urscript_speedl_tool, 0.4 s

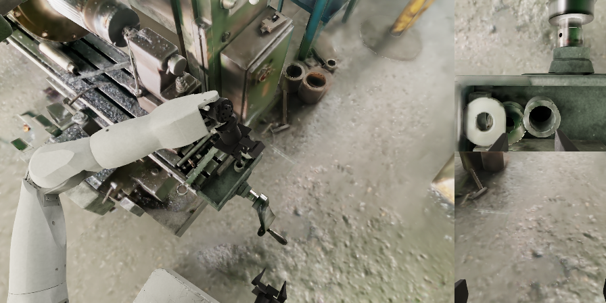R 195 1188 -50, 50 37 78, 85 -2 -53, 89. L 46 772 313, 33 91 -25, -62 1 -78, 30. Base. Camera 820, 0 92 39, 100 0 0

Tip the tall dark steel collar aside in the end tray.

speedl(in_tool([0.000, 0.000, 0.000, 0.00, 0.00, 0.00]), a=5) # right
rq_move(3) # right
speedl(in_tool([0.008, 0.052, 0.038, 0.00, 0.06, 0.00]), a=5) # left
rq_move(167) # left
set_base([0.000, 0.000, 0.000])
